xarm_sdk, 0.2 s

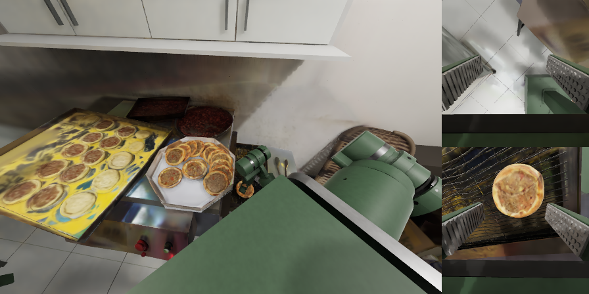R 370 -398 74, 21 -10 -97, -41 89 -18, 83. L 446 430 268, 30 -2 -95, -1 -100 2, 85. Base. Head -36 45. Camera 99 -35 792, 57 -42 -71, -59 -81 0
right.set_servo_cartesian([370.2, -398.1, 73.6, -169.4, 8.5, -153.6])
right.set_gripper_position(831)
left.set_servo_cartesian([445.7, 430.3, 268.2, 178.8, -17.6, 0.1])
left.set_gripper_position(850)
base.move(0.0, 0.0, 0.0)
head.move(-35.9, 44.9)

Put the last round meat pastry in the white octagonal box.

right.set_servo_cartesian([368.2, -396.7, 63.7, -169.7, 7.4, -153.6])
right.set_gripper_position(849)
left.set_servo_cartesian([445.8, 430.1, 268.2, 178.7, -17.6, 0.1])
